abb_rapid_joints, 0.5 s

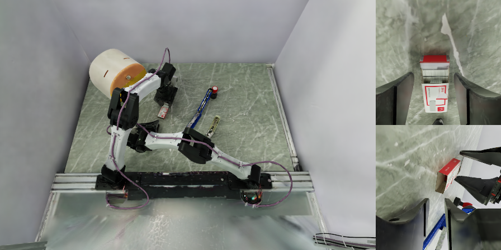R joints 73 152 121 -36 61 -28, 298 147 24, 89 -7 -45, 45 1 89, 22. L joints -27 132 108 -53 -2 -7, 422 103 23, 22 -8 -97, -32 -95 0, 52. Camera -185 -7 936, 46 -1 -89, -1 -100 1
T_ROB_R: MoveAbsJ [73.5,151.6,120.6,-36.2,60.6,-28.1], vmax, fine, tool0;
T_ROB_R: g_MoveTo 21.6;
T_ROB_L: MoveAbsJ [-26.9,132.0,108.1,-52.9,-2.3,-6.9], vmax, fine, tool0;
T_ROB_L: g_MoveTo 51.7;

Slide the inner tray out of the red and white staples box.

T_ROB_R: g_MoveTo 21.4;
T_ROB_L: g_MoveTo 42.6;
